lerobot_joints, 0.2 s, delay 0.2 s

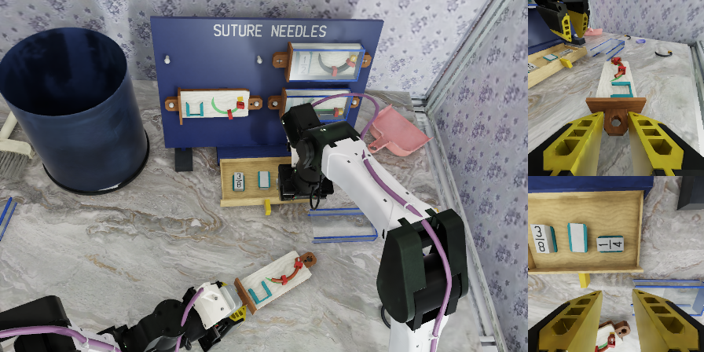R joints 19 119 98 -61 3 15, 412 -169 78, 16 0 -99, 7 -100 1, 36. L joints -62 104 21 61 -1 -1, 196 -38 43, 46 -80 -39, -86 -51 1, 28. Camera -1 2 841, 51 -11 -85, -4 -99 11
{"right_j1.pos": 19.3, "right_j2.pos": 118.8, "right_j3.pos": 98.4, "right_j4.pos": -60.9, "right_j5.pos": 2.7, "right_j6.pos": 14.5, "right_grip.pos": 38, "left_j1.pos": -62.0, "left_j2.pos": 104.1, "left_j3.pos": 20.8, "left_j4.pos": 60.8, "left_j5.pos": -0.5, "left_j6.pos": -0.8, "left_grip.pos": 30}

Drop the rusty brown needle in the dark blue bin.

{"right_j1.pos": 21.2, "right_j2.pos": 111.9, "right_j3.pos": 96.2, "right_j4.pos": -82.6, "right_j5.pos": -4.1, "right_j6.pos": 20.1, "right_grip.pos": 34, "left_j1.pos": -62.8, "left_j2.pos": 104.0, "left_j3.pos": 20.8, "left_j4.pos": 64.2, "left_j5.pos": -2.8, "left_j6.pos": -1.4, "left_grip.pos": 15}
